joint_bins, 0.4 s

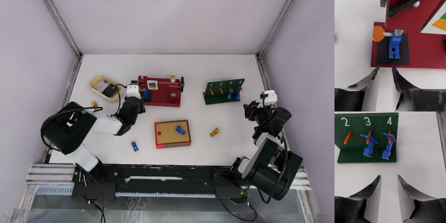R joints -34 68 15 33 -41 -12, 305 -391 116, 96 13 -25, 14 -99 0, 24. L joints -35 95 28 41 -27 -19, 354 139 64, 92 -8 -39, -5 -99 10, 18. Camera -147 -22 874, 48 2 -88, 2 -100 -1

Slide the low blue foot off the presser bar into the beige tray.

128 128 128 128 128 128 73 126 135 135 122 126 137 70
